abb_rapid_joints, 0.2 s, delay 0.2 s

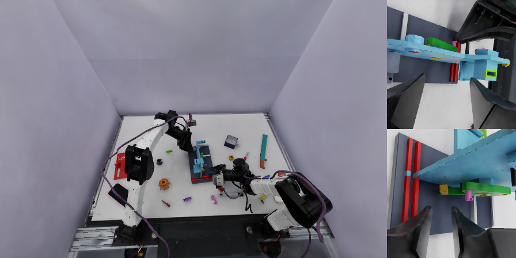R joints 26 91 23 37 -44 -68, 276 -65 67, 25 90 -36, 75 6 66, 27. L joints -19 135 125 -77 61 42, 374 36 157, -26 -84 -48, -78 -12 62, 59. Camera -55 41 878, 62 -2 -79, -4 -100 0
T_ROB_R: MoveAbsJ [25.8,91.3,23.2,36.7,-43.9,-68.0], vmax, fine, tool0;
T_ROB_R: g_MoveTo 26.7;
T_ROB_L: MoveAbsJ [-19.0,134.8,124.8,-77.3,61.4,41.6], vmax, fine, tool0;
T_ROB_L: g_MoveTo 59.4;

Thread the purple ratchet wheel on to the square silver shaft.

T_ROB_R: MoveAbsJ [25.7,90.8,23.1,36.2,-44.2,-68.6], vmax, fine, tool0;
T_ROB_R: g_MoveTo 26.4;
T_ROB_L: g_MoveTo 60.5;
